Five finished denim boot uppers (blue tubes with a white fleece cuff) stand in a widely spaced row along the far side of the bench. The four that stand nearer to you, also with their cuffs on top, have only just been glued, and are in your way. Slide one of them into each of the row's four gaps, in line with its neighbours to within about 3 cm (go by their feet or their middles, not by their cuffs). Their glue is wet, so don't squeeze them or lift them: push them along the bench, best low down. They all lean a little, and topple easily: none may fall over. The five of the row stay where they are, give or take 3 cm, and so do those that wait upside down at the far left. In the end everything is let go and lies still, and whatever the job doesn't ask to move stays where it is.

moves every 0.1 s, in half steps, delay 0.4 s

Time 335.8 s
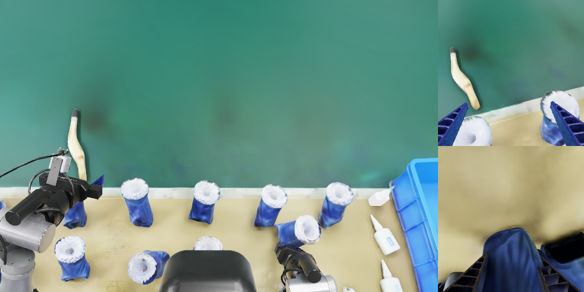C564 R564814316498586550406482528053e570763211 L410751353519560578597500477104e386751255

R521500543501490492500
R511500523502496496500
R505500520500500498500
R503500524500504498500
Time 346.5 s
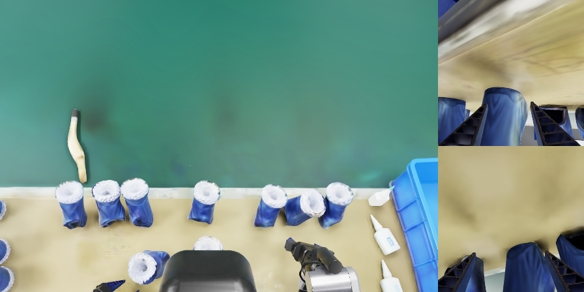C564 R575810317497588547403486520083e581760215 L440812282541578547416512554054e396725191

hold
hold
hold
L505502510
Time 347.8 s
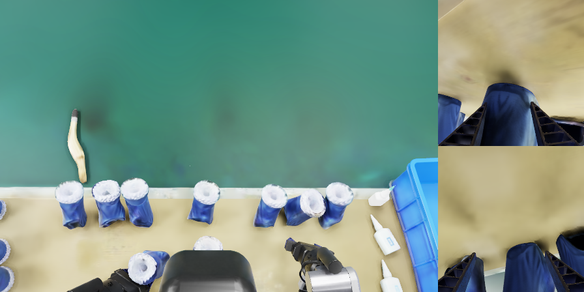C564 R575810317497588547403486520083e581760215 L452814294541581541414519548054e403749200

L520502559502486506500e555552545
L523496543502492500500e536534534
L517500541502492502500
L516502559502490506500
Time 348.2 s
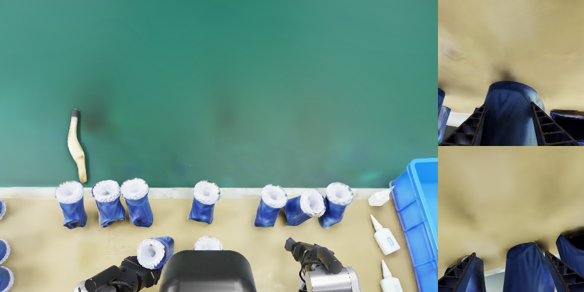C564 R575810317497588547403486520083e581760215 L456814305534582546409516539054e412761208

L519498541502494502500
L513498543504496502500e493514545
L514504559504494504500e492518563
L513500543
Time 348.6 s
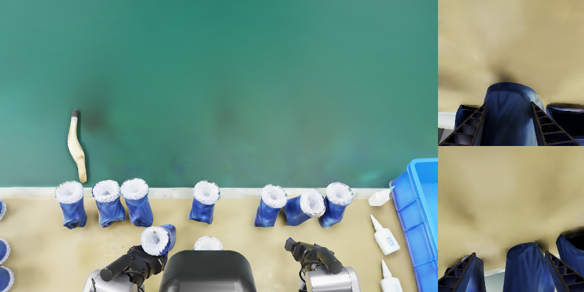C564 R575810317497588547403486520083e581760215 L460814316528582550406513532054e419768216

L512500537502500502500
L509502544502498502500
L511498545504498502500e487506549
L504500526e474498534
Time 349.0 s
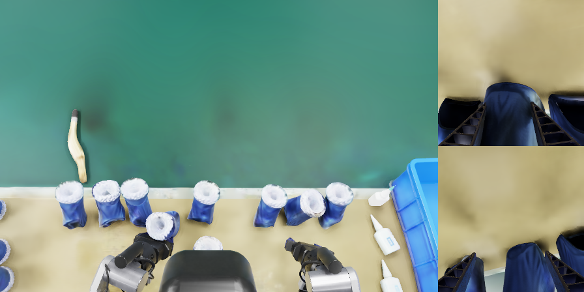C564 R575810317497588547403486520083e581760215 L462814324525581553405510529054e420772225

L505500522
L507500522502500502500
L507500522
L505500518e485498523
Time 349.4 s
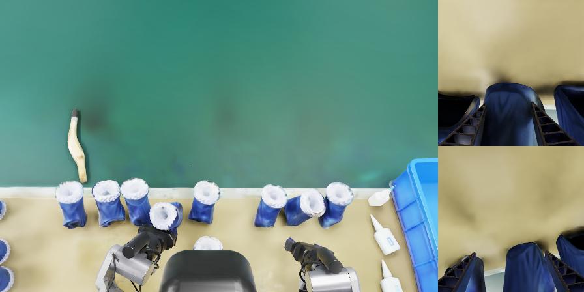C564 R575810317497588547403486520083e581760215 L463814333523581554404508528054e420773234

L505500516e481496523
L505500514502500502500
L505500512
L505498510
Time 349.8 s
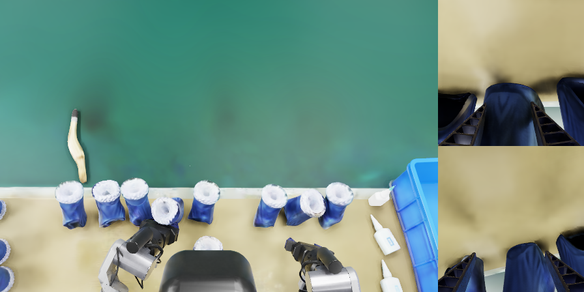C564 R575810317497588547403486520083e581760215 L464815337522580555404508528054e419773238

L503498512e487496513
L503500510502500500500e485496513
L502500506
hold
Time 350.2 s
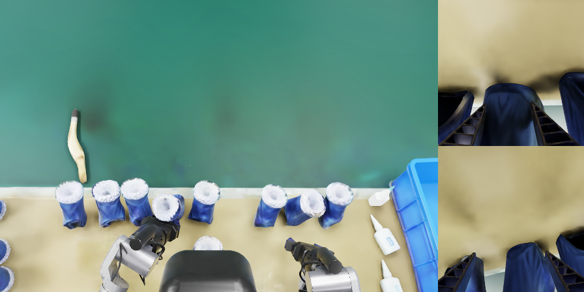C564 R575810317497588547403486520083e581760215 L465815339522580556404506528054e418773241

hold
hold
L492498470500500500512
L484496443500500500512
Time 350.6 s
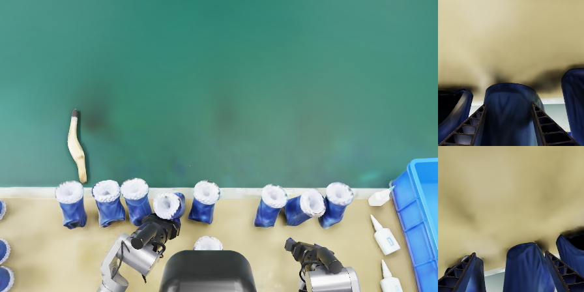C564 R575810317497588547403486520083e581760215 L465815340522580556404506528054e416773242

L481480419514514499494
L478462411530526498489
L475466413526528492493
L473470428519528487500e413400417
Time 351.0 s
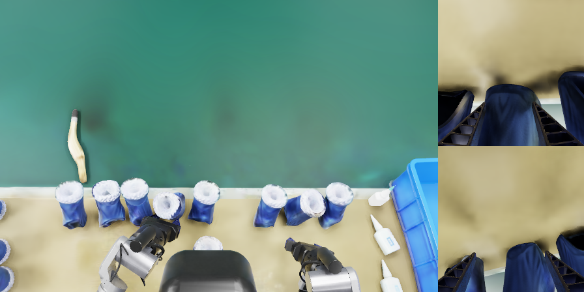C564 R575810317497588547403486520083e581760215 L463814335522580556404506528065e412769235

L467474446513526485500e404392466
L469482452505524482500
L480494461493528482500
L492506464483530483500
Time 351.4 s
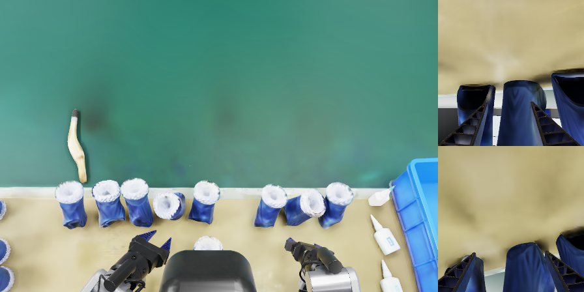C564 R575810317497588547403486520083e581760215 L460808320537568564411504546054e398757219

L506510476481526489500
L517518477478522497500
L533514478478520499500
L539514480478518503500
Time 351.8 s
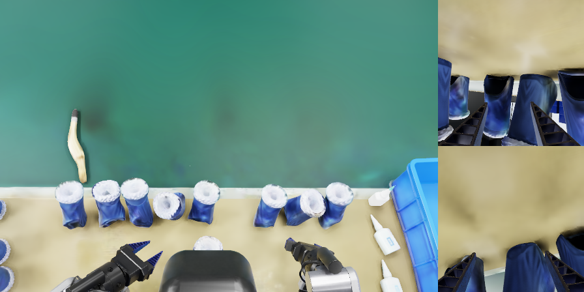C564 R575810317497588547403486520083e581760215 L457804310559560554424517563054e378734225

L562518468477522513500
L584518461477524519500
L592506466489520519500
L588506468497520520500
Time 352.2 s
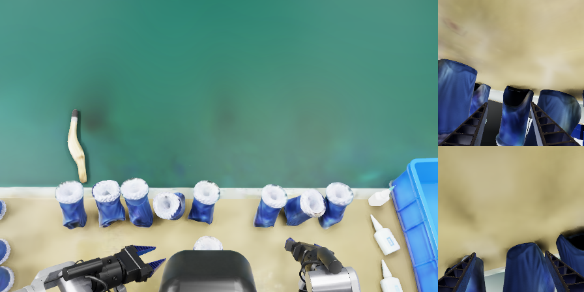C564 R575810317497588547403486520083e581760215 L462808304567567532436532570054e372723250

L580506471503516518500e559602514
L570506474511514517500e565594508
L553504481511508511500
L543502483510508507500
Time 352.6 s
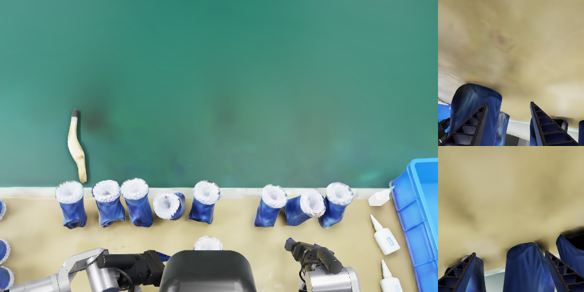C564 R575810317497588547403486520083e581760215 L477812297560579514441531575054e377735256

L521502491506504506500
L510498493
hold
hold
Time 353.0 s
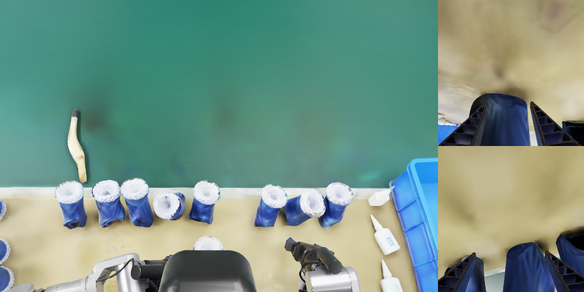C564 R575810317497588547403486520083e581760215 L490814293550585516445517582054e388752259

L510500505
L521500513
L529500520
L534502526
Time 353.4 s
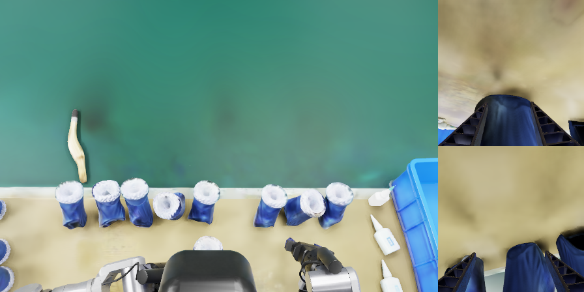C564 R575810317497588547403486520083e581760215 L491814292550585516445516582054e392755260

L536502528502494502500
L538504528504490502500
L537502522506482502500
L531504520508472503500
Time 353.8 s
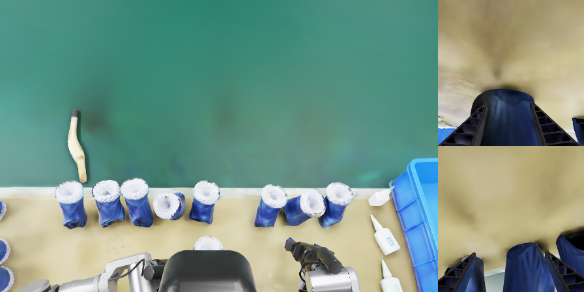C564 R575810317497588547403486520083e581760215 L496814295550585516446516582054e396758262

L533504516506470504500e572548463
L531504520504470502500e574542463
L530504526504468498500
L530504528502468498500
